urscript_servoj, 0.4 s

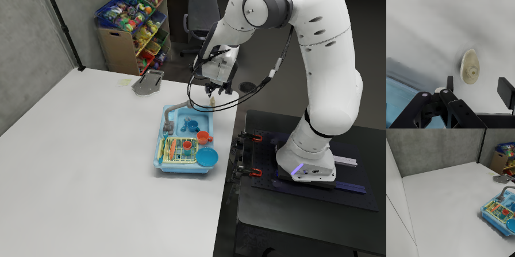R joints -20 34 -16 -131 60 172 145, 388 -378 125, 16 -15 -98, -83 -56 -5, 60. Camera 300 543 908, 14 -63 -76, -98 -22 0
servoj([-0.3408, 0.5938, -0.2846, -2.2827, 1.0490, 3.0094, 2.5368])
rq_move(81)

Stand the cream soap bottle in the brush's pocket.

servoj([-0.3686, 0.7444, -0.2638, -2.1634, 1.0547, 2.9933, 2.5150])
